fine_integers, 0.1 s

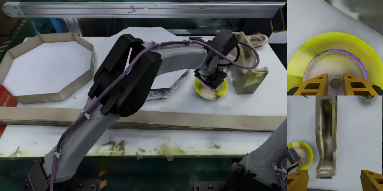R 390 -402 251, 46 3 -89, 5 -100 -1, 59. L 378 -250 38, 34 -44 -83, -79 -62 0, 13. Camera -81 0 551, 61 1 -80, 1 -100 0
38977,-40157,25076,-30266,-736,-7431,5878,37751,-25012,3849,25024,-12190,7547,1303

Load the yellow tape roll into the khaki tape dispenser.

38952,-40142,25058,-30264,-734,-7419,5779,37445,-24505,3654,25250,-12290,7242,0
